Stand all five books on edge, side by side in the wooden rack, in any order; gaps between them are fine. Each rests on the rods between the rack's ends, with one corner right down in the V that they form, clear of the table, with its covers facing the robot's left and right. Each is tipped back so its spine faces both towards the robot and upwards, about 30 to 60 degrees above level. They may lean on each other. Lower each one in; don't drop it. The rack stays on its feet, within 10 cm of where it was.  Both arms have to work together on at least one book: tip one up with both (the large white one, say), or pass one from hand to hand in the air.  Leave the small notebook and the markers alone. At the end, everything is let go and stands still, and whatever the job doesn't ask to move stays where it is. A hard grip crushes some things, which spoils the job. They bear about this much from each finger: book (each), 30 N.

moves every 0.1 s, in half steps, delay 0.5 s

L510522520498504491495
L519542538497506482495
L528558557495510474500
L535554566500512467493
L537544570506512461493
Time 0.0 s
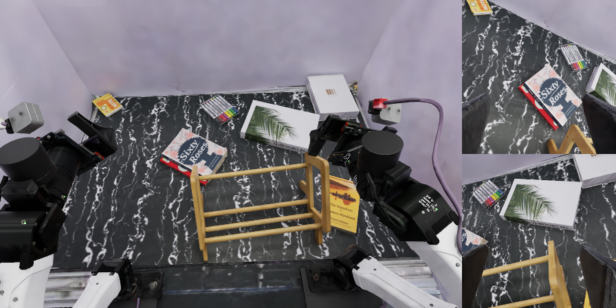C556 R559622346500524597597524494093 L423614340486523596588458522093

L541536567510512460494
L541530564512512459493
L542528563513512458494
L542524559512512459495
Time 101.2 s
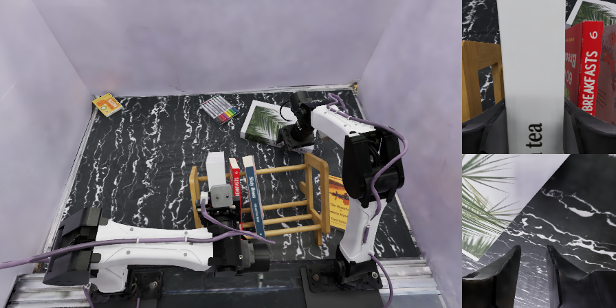C556 R544692386493596526524527407025 L491654324492511599600497508041

L489530498492496506490
L489530498491496504490
L490530497491496504490
L492530499489496506490
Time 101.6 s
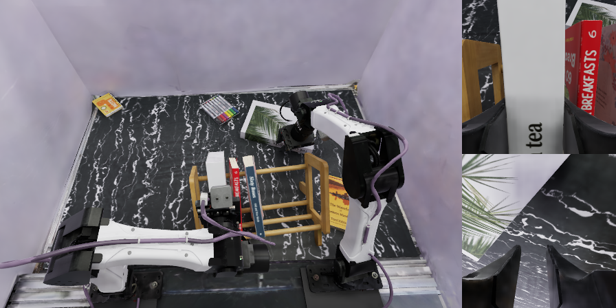C556 R544692386493596526524527407025 L491654324493510599600497508041

L492530499489496506490
L492530499489496506490
L492530499489496506490
L492530499489496506490
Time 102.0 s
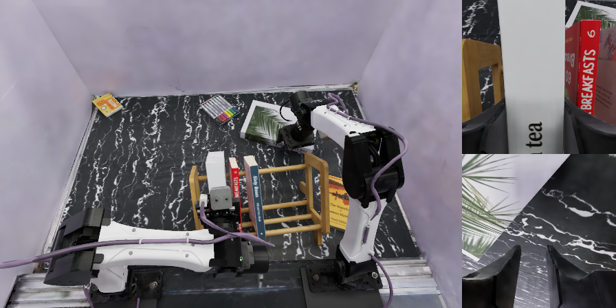C556 R543692387493596526524527407025 L491654324493509599600497508041

L492530499489496506490
R497518500500500500495 L497518500492498506514
R493534498500502500495 L500506500495498506508
R497546502 L500502500496500505507
R501554504 L500490500
R505542516 L498464501493500500500
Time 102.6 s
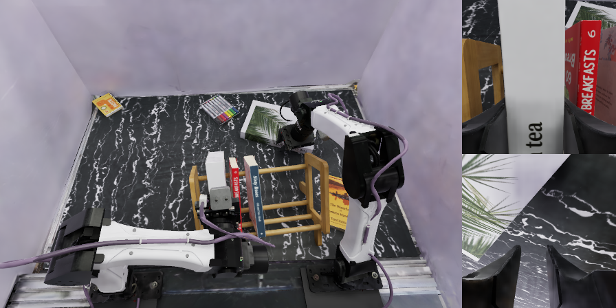C556 R543692387493596526524527407025 L491654324493509599600497508041

R508538524 L497444500486500498500
R516538528497502500500 L498416501476500495500
R522530539503502500500 L500388500468500491500
R522520536 L494404499472502493500
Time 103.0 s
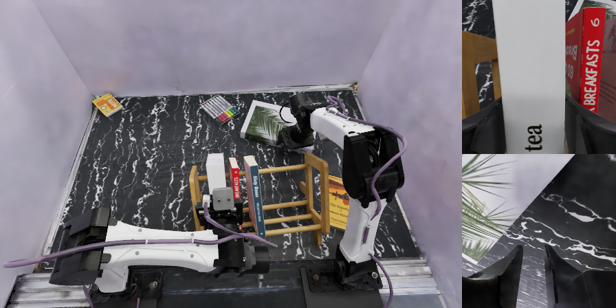C556 R543694387493596528524529407021 L491657324492510599600500508050

R533516550514502502500 L489408498470506500500
R538518561522502503500 L482416499468508507500
R536520558521502504500 L486422501472508506500
R545526566526502505500 L477416510471510504500
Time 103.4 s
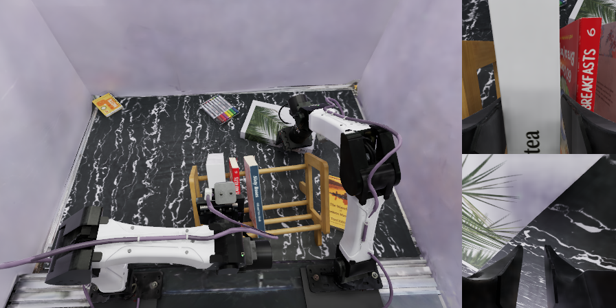C556 R544697390493596528522529407021 L492650324491519598600498509050

R546532568531502504500 L468426514469514508500
R540536560528500504500 L468430514472514506500
R541536572532502503500 L459428518474520502500
R541532582537502502500 L450434520474528502500
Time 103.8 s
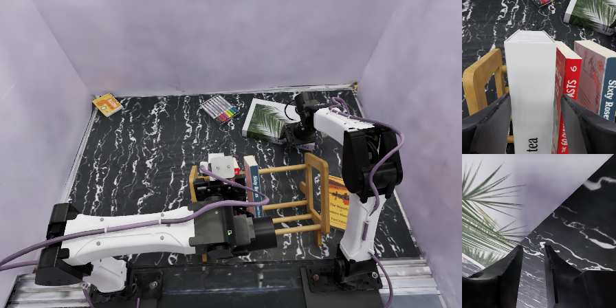C556 R549696397491592538519539410021 L493638325493532594599495510050

R538530574532502503500 L452442519476526501500
R541530577538504504500 L454442519479528496500
R544530582540504503500 L460448517484532495500
R535530569534504502500 L468460511488528494500
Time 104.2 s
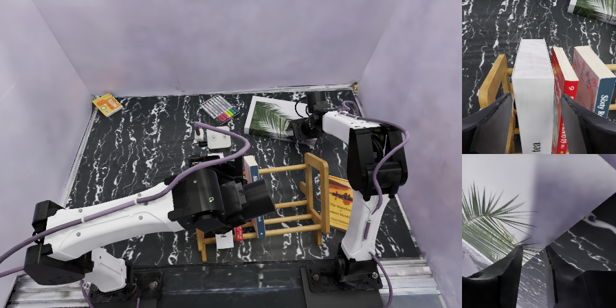C556 R555696406490585551515552416021 L490631329494544589600499508050

R535528574537506502500 L484462505495524494500
R533528570538508501500 L504468495500520493500
R530528563534508502500 L512474493502514493500
R529526556534508502500 L510474497506510491500
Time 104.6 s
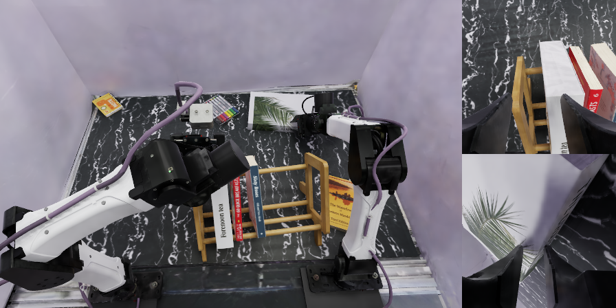C556 R560697417489574566511567427021 L481627334497556583600503501050

R528526547530508503500 L509472498506508491500
R525526544527508502500 L507472500506508491500
R524526535522506503500 L506474498506506491500
R520526530518506501500 L503474498506504491500
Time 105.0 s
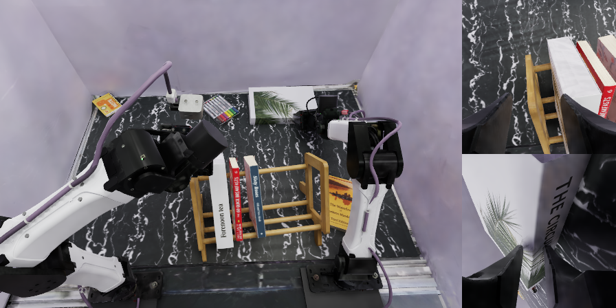C556 R564697427489560579508580440021 L478626334502560580600504494050

R520524527516508501500 L502478499506502491500
R519524526516508501500 L500484500504500495500
R519524526513508500500 L501494502
R519524526511508502500
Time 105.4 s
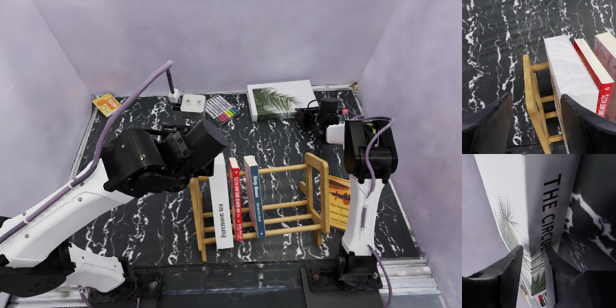C556 R566698433490548587505588452021 L479625334505560580600503491050

R519524526510508500500 L503506500
R518526521506506501500 L501510502
R520526517504506499500 L501510502
R522524516503508498500 L500508503
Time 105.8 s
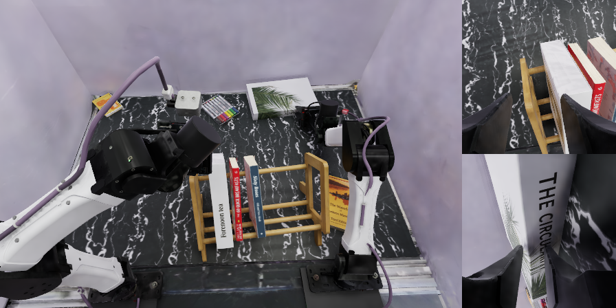C556 R566698436490541591504591459021 L478621334508558581600499491050

R524526515500508497500 L501508502
R524526515500510497500 L500508500
R524526515500510497500 L499504498
R524524512500510497500 L496502498
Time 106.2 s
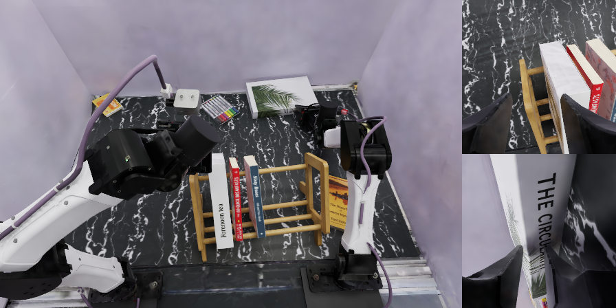C556 R566698437489538592503592462021 L479621334508558581600499491050

R526524511499510496500 L496502498
R526524511499510496500 L494502499
R526524511499510496500 L494502499
R524524509499510496500 L494502499
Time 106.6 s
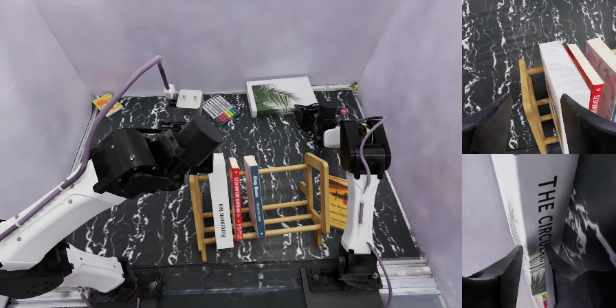C556 R566698438488537592503593463021 L479622334508558581600500491050

R526524511499510496500 L496502498
R524524509499510496500
R524524509499510496500
R526524508496510495500
R525524506496510495500
R526524505496510495500
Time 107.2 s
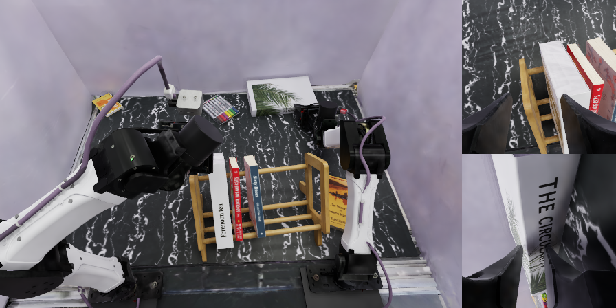C556 R565698438488537592503593463021 L479622334508558581600500491050

R526524505496510495500
R513510490498506497500
R502496476497500500500
R485506466498500497500
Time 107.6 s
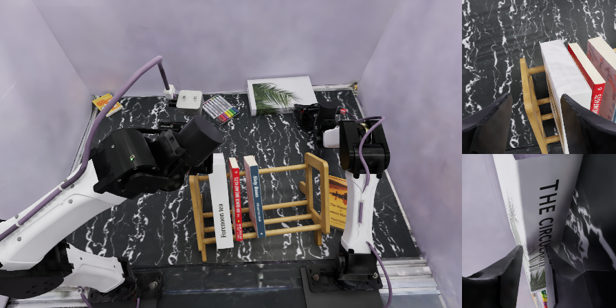C556 R565698438487536593503593464021 L479622334507558581600500491050

R468516461496498495500
R468516467494498495500
R456520475492496496500
R446526478490492497500
R439528478492490499500
R439530478492488499500
R452530486490488500500
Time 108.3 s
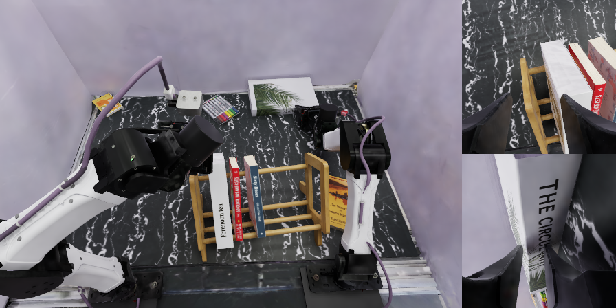C556 R566698437490534594503594466021 L479622334507558581600500491050

R464530492490490500500
R472528496490492500500
R472528503490492500500
R474528505492492499500
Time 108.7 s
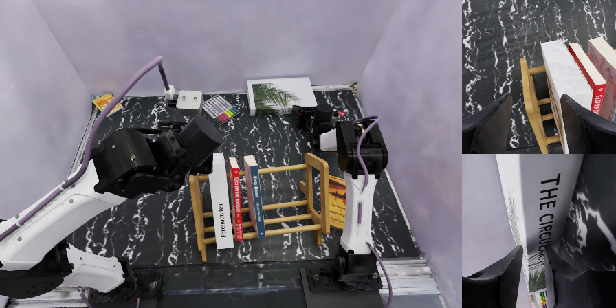C556 R562698437491534594504594466021 L479622334507558581600500491050

R472530503492492499500
R472528503492492499500
R472528503492492499500
R472528503492492499500
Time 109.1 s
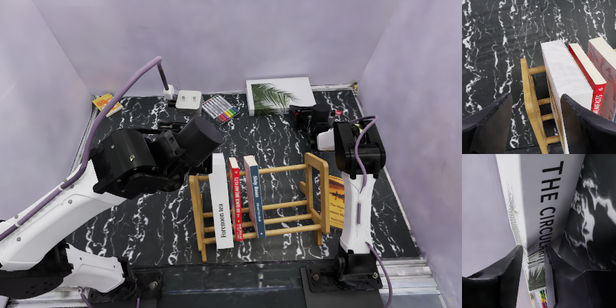C556 R561698438490534594504594466021 L478622334507558581600500491050

R472528503493492498500
R472528503494494499500
R472528503494494499500
R474528502494494499500
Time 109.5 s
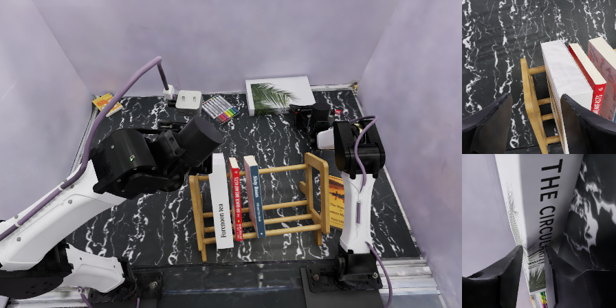C556 R561698438490535593504594465021 L478622334507558581600500491050

R474528502494494499500
R474528502494494499500
R472528503494494499500
R472528503494494499500
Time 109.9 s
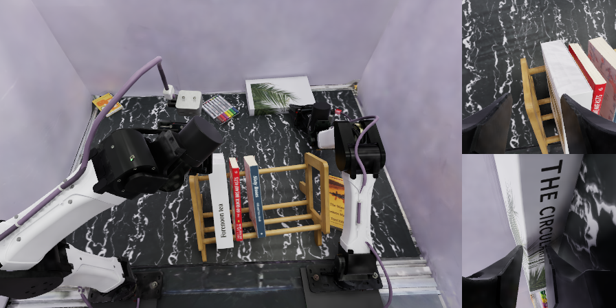C556 R561698438489535593504594465021 L478622334507558581600500491050

R474528502494494499500
R474528502494494499500
R474528502494494499500
R486502501497496500500
R500478500500500500500
R499480488
R496482475
R486494461496492498500
R479506448493484498500
R470520457496484498500
R466532468496484498500
R466532475496486498500
R471534484493488498500
R474534492493488498500
R474532499493488498500
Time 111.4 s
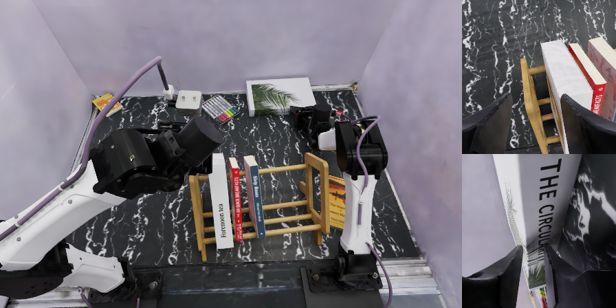C556 R561698435489536593504593464021 L478622334507558581600500491050

R474532505493488498500
R474532502492490499500
R474532499490490497500
R476532501490490497500
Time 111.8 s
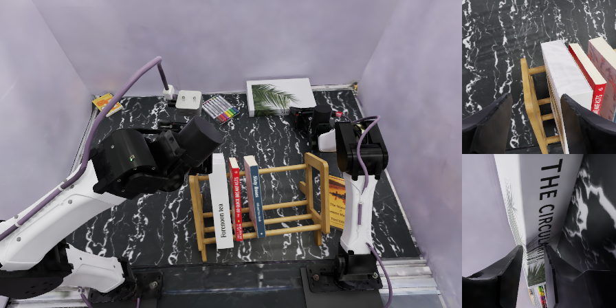C556 R561698435488535593504594465021 L478622334507558581600500491050

R474532499490490497500
R474532499490490497500
R474532502492490499500
R474532502492490499500
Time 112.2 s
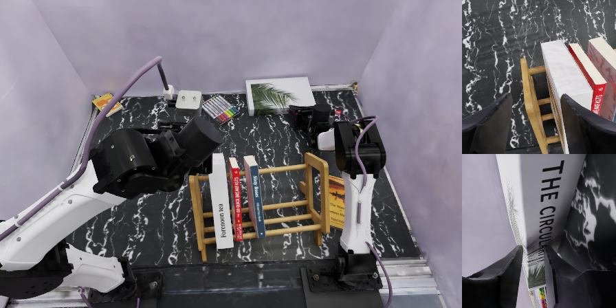C556 R560698437488534593504594467021 L478622334507558581600500491050

R474530502492492499500
R474530502493494498500
R474530502492494496500
R476530501492494496500
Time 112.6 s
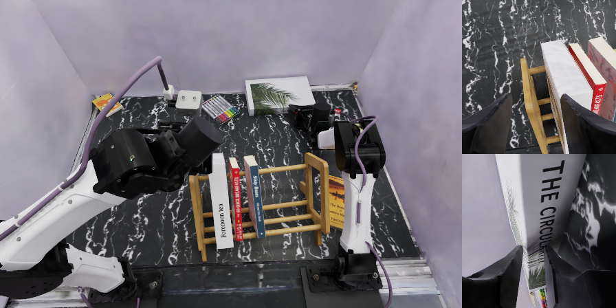C556 R560698438487534593504594466021 L478622334507558581600500491050

R476530501493494498500
R476530501495494496500
R476530501495496496500
R476530501495496496500
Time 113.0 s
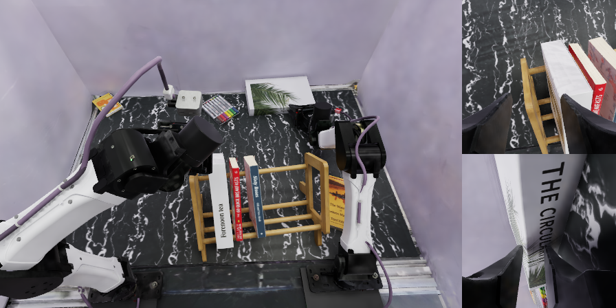C556 R560698438485535593504594465021 L478622334507558581600500491050

R476530501495496496500
R476530501495496496500
R474530502495496496500
R476530501495496496500
R476502501496498498500
R476474498500500500500
R474472485
R473470470
R472488449496496498500
R469506428495490496500
R464528442498488497500
R460544460499490498500
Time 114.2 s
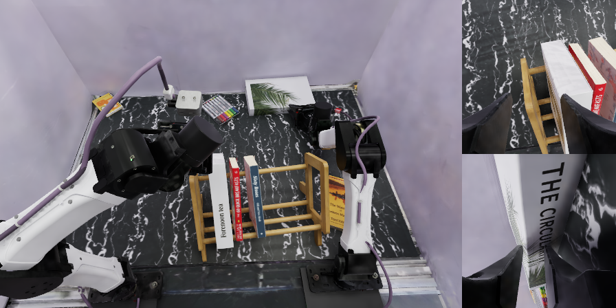C556 R560698438485535592504593465021 L478622334507558581600500491050

R458528481504490499500
R460526497506490498500
R467530502502492499500
R474530512500494500500
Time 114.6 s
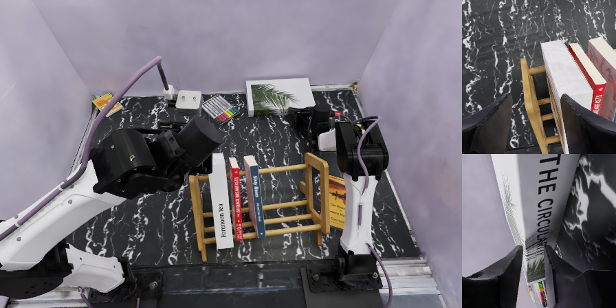C556 R559700431487539591505592461021 L478622334507558581600500491050

R474530515496494498500
R476530508493494498500
R477532502493494498500
R477532502490494497500
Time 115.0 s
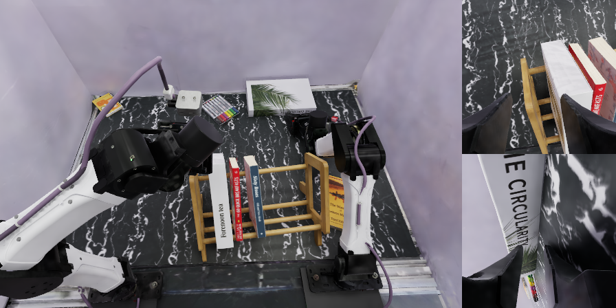C556 R556702431485536592505593464021 L478622334507558581600500491050

R476532505490494497500
R478532507490494497500
R477532510490494497500
R477532510490494497500
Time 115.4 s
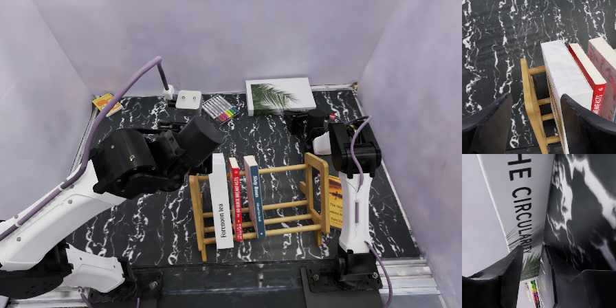C556 R556702435485534593505594466020 L478622334507558581600500491050

R478530507492494496500
R478530507492496496500
R478530507494498495500
R478530507494498495500
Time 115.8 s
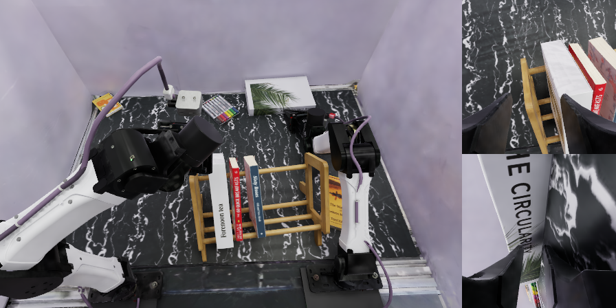C556 R555702436484534593505594466020 L478622334507558581600500491050

R478530507494498495500
R478530507494498495500
R478530507494498495500
R478530507494498495500
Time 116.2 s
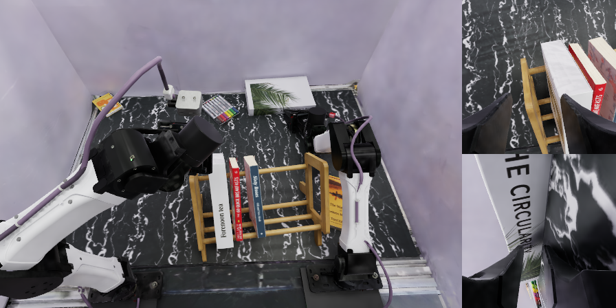C556 R555702436483535592505594466020 L478622334507558581600500491050

R478530507494498495500
R478530507494498495500
R478530507494498495500
R478530507494498495500
R484522502498498497510
R489514496500498497510
R489504496506498498522
R489496496512500499520
R489490498517502500529
R488488504518506504520
R488496504512506503514
R488512501504506502500
